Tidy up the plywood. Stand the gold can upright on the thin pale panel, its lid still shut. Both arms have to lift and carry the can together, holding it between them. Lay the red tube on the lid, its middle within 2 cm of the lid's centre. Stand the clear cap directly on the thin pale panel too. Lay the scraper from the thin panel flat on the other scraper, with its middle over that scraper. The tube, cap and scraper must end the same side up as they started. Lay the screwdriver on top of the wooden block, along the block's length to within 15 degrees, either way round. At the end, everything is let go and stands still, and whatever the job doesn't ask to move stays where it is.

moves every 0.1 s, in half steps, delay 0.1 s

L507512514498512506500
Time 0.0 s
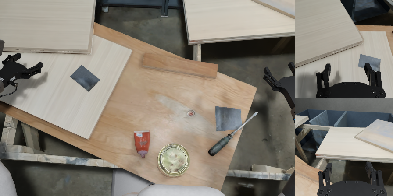C573 R600704341479524595598500522072e592732215 L408710348533558574592498461073e403712234

L514524527497522514500
L516532533495528518500
L516534535495530518500e457436523
L515534537495530520500e458428529
L508538534494530522500
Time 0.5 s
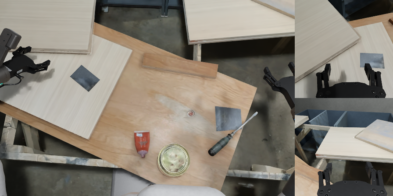C573 R600704341479524595598500522072e592732215 L413716355541564565580509441073e398703239

L514536535493532520500
L515532537495530520500
L516528535497530520500e502458558
L520526535497532518500e506460560
L512526527495530520500
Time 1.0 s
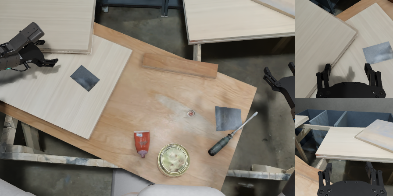C573 R600704341479524595598500522072e592732215 L417726363544575549557519420073e396693253

L518524527495530518500
L523524520495530518500
L525522516497530518500e517466547
L523522510497532518500e511456539
L518524505495532520500
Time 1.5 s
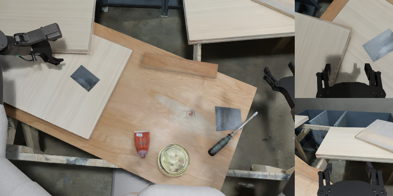C573 R600704341479524595598500522072e592732215 L422733368542584533528523407073e401686266

L520520501496530522500
L522518497495530520500
L521518489495532520500
L521518485496532522500
L525516480495530520500
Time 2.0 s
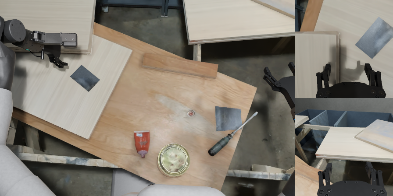C573 R600704341479524595598500522072e592732215 L428739366533593519496521402073e404677274

L526514476495532520500
L524512472495532520500
L526512470495532520500
L526512468495532520500
L526512468495532520500
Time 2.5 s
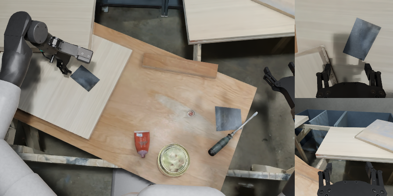C573 R600704341479524595598500522072e592732215 L434743359519598507466514407073e405671277

L517506481499520512500
L515504485499516510500
L511506483497518512500e507474508
L515506483497520512500e509470509
L509502489499514508500
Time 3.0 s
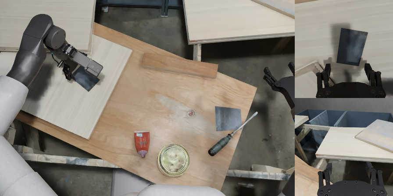C573 R600704341479524595598500522072e592732215 L438745354508600502447506415073e406666278

L507502491498510506500
L507504491500510506500
L511504489500510506500e506472506
L509504489498508506500e511464507
L501500492499510508500
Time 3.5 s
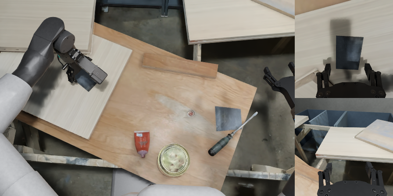C573 R600704341479524595598500522072e592732215 L441747351503600500440502420073e407662280

L506500494498508506500
L504500498
Le504486502
Le502486500
hold
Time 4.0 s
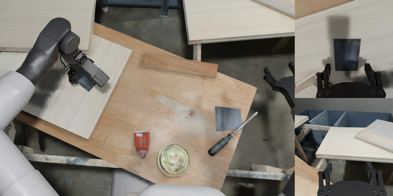C573 R600704341479524595598500522072e592732215 L441747350500600499437499423073e409659281

hold
hold
hold
hold
hold
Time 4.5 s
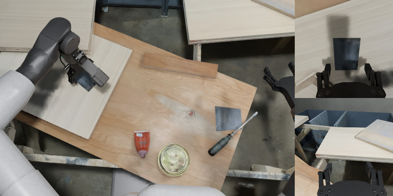C573 R600704341479524595598500522072e592732215 L441747350499600499436499423073e409658281

hold
L498522500
L494544502500502498500
L492554497
L494548496
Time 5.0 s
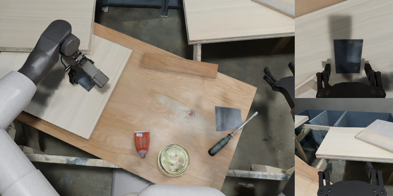C573 R600704341479524595598500522072e592732215 L441752351501600500436500423073e410660282

L498532496e511494509
L500522496e511486509
L496506500500500504483
L496504500500500502483
L498504498500500500489
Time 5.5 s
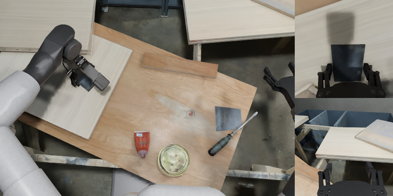C573 R600704341479524595598500522072e592732215 L440757351500600500436500423066e412660283

L498506498500500500493
L498506498500500500493
L498506498500500500493
L498502498
L498496498
L498480498
L498466498
L500458500e500466494
L500456502e502462496
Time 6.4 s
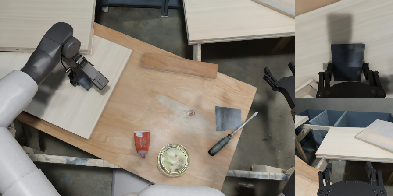C573 R600704341479524595598500522072e592732215 L440753350500600499436500423064e411658283

L496472502
L500492500
hold
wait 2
L522500493500494500490
L543500487500490500490
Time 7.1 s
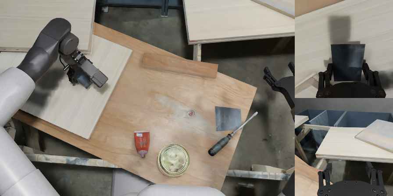C573 R600704341479524595598500522072e592732215 L441749350500600500437500423064e412653282

L563498484500490500490
L571498483500488500490
L575498481500488500490e525480516
L545498489e521478511
L541498489500494502490
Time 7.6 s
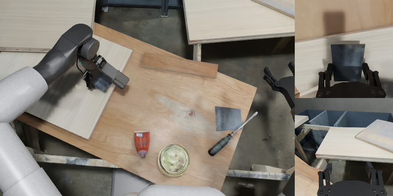C573 R600704341479524595598500522072e592732215 L456749346500600499446500416064e415651285

L555500484500488500490
L575500481500490498490
L549500487500492500490
L551502487500492500490
L563504486500488500490
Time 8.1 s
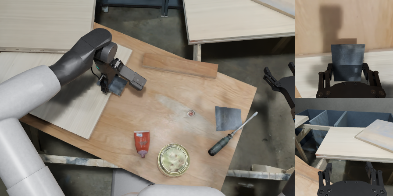C573 R600704341479524595598500522072e592732215 L469749343500600500454500411064e421650288

L575506483500488500490e542494521
L549504489500494500490e531490514
L545504491500494500490
L559506490500488500490
L575508485500488500490
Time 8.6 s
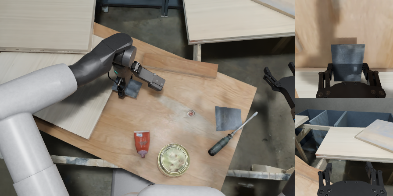C573 R600704341479524595598500522072e592732215 L483750339500600500464499407064e429649292

L549506491500492500490
L549508491500492498490
L562512492502488500490
L575512485500488500490
L549508491500492498490
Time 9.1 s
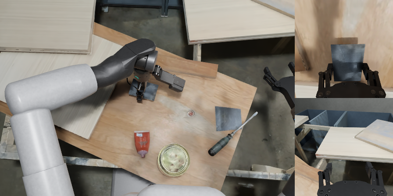C573 R600704341479524595598500522072e592732215 L499752337500600500474500403064e438653296

L550508493500492498490
L556510492500488500490
L559510488500490500490
L546510493500492500490
L530506496
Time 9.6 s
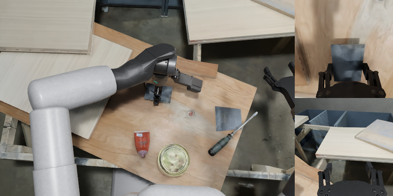C573 R600704341479524595598500522072e592732215 L511754334500600500483500402064e448657298

L520512497500498498490
L516516499500496500490
L516518495
L514514497
L510512499500498498490
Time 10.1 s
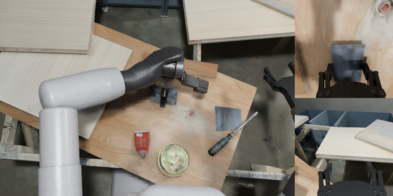C573 R600704341479524595598500522072e592732215 L516757334499600500485500401064e452660299

L508510499
L506510498
L504512498
L502512500
L502508500
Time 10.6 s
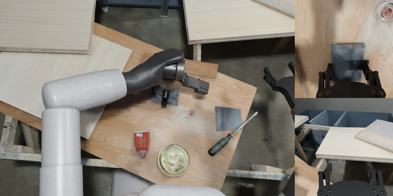C573 R600704341479524595598500522072e592732215 L517760333500600500486500401064e453662299

hold
hold
hold
L500500500500500500514
L500500500500500500509
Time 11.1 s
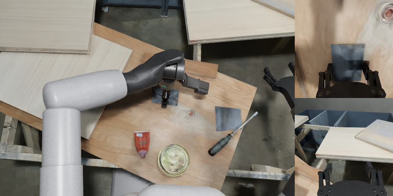C573 R600704341479524595598500522072e592732215 L517761333500600500486500401064e453663299

L500500500500500500507
hold
hold
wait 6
L502474500
L504450500
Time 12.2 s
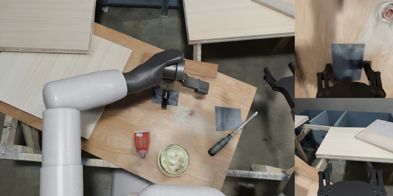C573 R600704341479524595598500522072e592732215 L517760333500600500486500401071e453662299

L531448508499500490500
L555460510497500480500
L563468510497500478500
L566480492497500478478
L569488477496500476478
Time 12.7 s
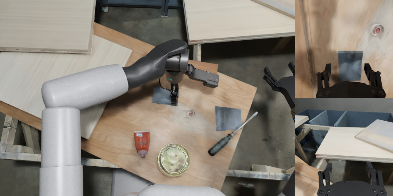C573 R600704341479524595598500522072e592732215 L528750335513599498486500401068e453660299

L566492469494502476486
L537498457497502484500
L515504449498500494500e474530498
L504508448498502498500e476526498
L507506457
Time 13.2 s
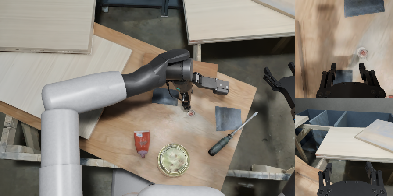C573 R600704341479524595598500522072e592732215 L539750325525597496484500401050e451666299

L502504468498500496500
L501502480
L497502484
L499500484
L499502484
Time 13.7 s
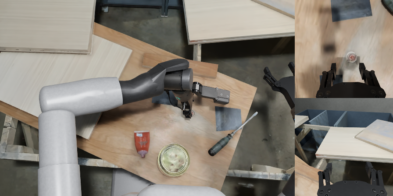C573 R600704341479524595598500522072e592732215 L540751319527596496484500401050e448669298

L499502486e496488500
L497502486e496486500
L495500492
L497500488
L498500494
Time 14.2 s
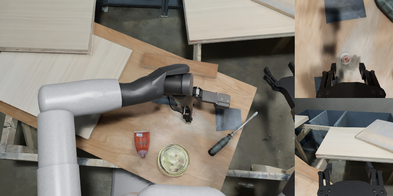C573 R600704341479524595598500522072e592732215 L540751315527596495484500401050e447668298

hold
hold
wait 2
L502520504
L507540508
L506546502
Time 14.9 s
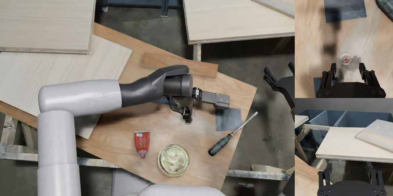C573 R600704341479524595598500522072e592732215 L540753316528596495484500401050e447669298

L506540498
L504522498500502500460
L502508498500502500460
L502500500500500500463
L502500500500500500475
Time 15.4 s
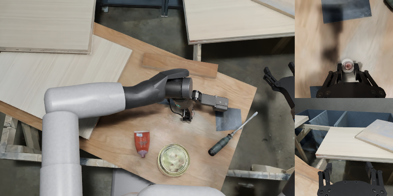C573 R600704341479524595598500522072e592732215 L541760316528596495484500401025e449673298

L502500500500500500475
L502500500500500500475
L502486500
L500470500
L500452500
L498444502
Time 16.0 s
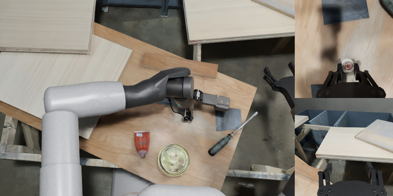C573 R600704341479524595598500522072e592732215 L541756315527596495484499401025e449671298

L500464504
L500486504
hold
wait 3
L482486503
L468472504500502500490
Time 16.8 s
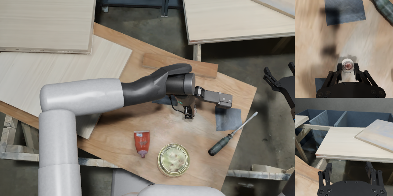C573 R600704341479524595598500522072e592732215 L541750315527596495484499401025e447667298

L447478510502504500490
L433492511
L424502509500504500490
L452502505
L452502507500502500490
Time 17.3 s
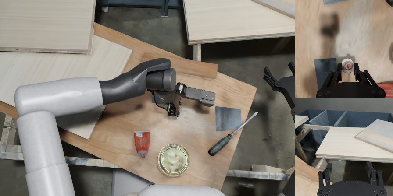C573 R600704341479524595598500522072e592732215 L527747317528596494481500402025e435663296

L438502506500504500490
L425504511500504502490
L450502505
L450502503502502500490
L438504502502504500490
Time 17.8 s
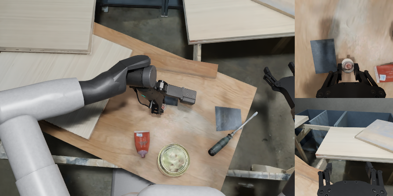C573 R600704341479524595598500522072e592732215 L513747318527596493478500403025e425660292

L424504505500504500490
L450502503
L450502501500502502490
L438502496
L426504499500504500490e449510461
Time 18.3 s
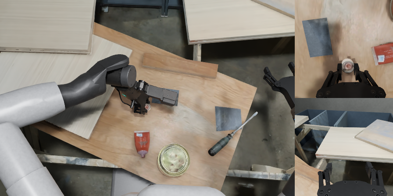C573 R600704341479524595598500522072e592732215 L498747319527596493474500403025e415658286

L450504499e464514472
L453504493
L441502490500504500490
L427504493500504500490
L452502495
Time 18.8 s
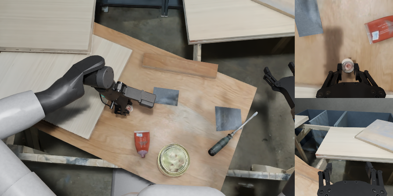C573 R600704341479524595598500522072e592732215 L482748318527596492471500404025e405659277

L449502491500502500490
L439502486500506500490
L427504485
L453502491
L453502489500502500490
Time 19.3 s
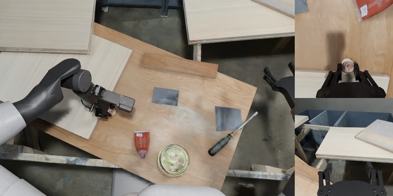C573 R600704341479524595598500522072e592732215 L468749315527596491468500405025e397658267

L441502484500506500490
L429504481
L453504489500502500490
L453504487
L445502486500504500490
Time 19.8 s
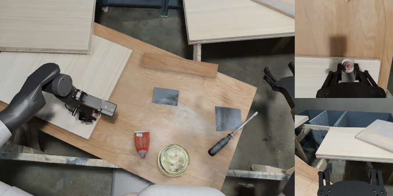C573 R600704341479524595598500522072e592732215 L454749311526596490465500406025e392659258

L445502486
L455502491500502500490
L472502494
L480510497
L482516497
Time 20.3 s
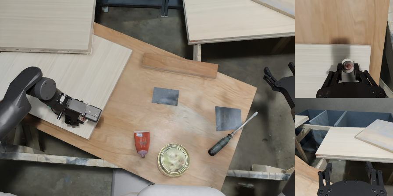C573 R600704341479524595598500522072e592732215 L444750309526596489463500407025e388660251

L484518495
L488516495
L488512497e500490502
L490510497500502500490e502490502
L494508500
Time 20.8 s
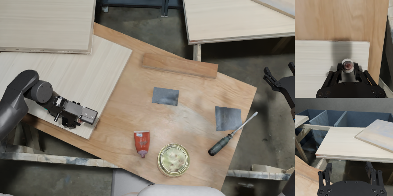C573 R600704341479524595598500522072e592732215 L441753308527596489463500407025e388660250

L498512502
L500514500
L500510498500500502525
L498504498500500502525
L500502498500500500521
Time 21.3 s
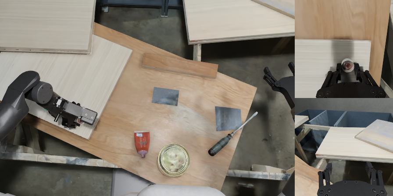C573 R600704341479524595598500522072e592732215 L440755308526596490462500407036e388660250

L500502500500500500505
hold
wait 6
R480502497500488494500 L496478502
R457504493497476488500 L492456503
R445510492495470484500 L493446509
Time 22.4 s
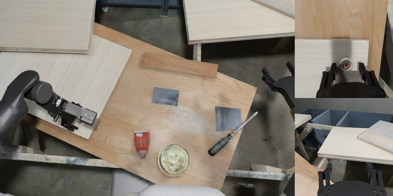C573 R597704341474525593596497527072e595731215 L439753308525596489462499408049e388660250

R443510492495466484500 L495450508
R441510492495466484500 L496470506
R443508492497466482500 L500488504
R441508492497466482480
R443508492495466484480
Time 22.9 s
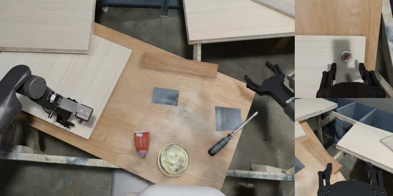C573 R582706338452534581582485555069e608724217 L438746309526596489462500407049e387659247

R445510490495466484487
R449510489495466482500
R453514487495466482500
R457514485497466482500
R462520478495466482500 Le502490504
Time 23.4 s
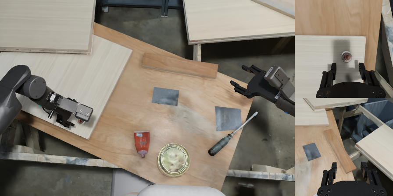C573 R568709335435545561558477578052e620715225 L438745309526596490462500407049e387659247

R468522478495466482500e546444527 Le502490504
R474526476495468480500e548438525
R482530471495468480500
R484532465495466480500
R490534467495468480500e528450524
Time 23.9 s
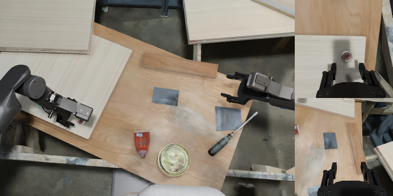C573 R561715327428559537527474593052e629703232 L438745309526596490462500407049e387658247

R493536462495468480500e527446520
R501540460495468478500
R505542456495468478500
R509542455495468480500
R513544453495468480500e519454513
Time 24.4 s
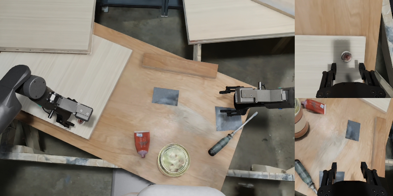C573 R560725316433573513493477597052e634694237 L438745309526596490462500407049e388658247

R519548451495470478500e523438510
R523550448493470478500
R520548446493468478500
R512528469497482486500
R512526469497482486500
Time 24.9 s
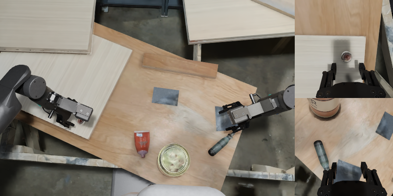C573 R564737304446584492464485592052e637682240 L438745309526596490462500407049e388658247

R515536459495476484500
R512528469495482488500
R510524475497484490500
R512524473499484488500
R510522471497484490500
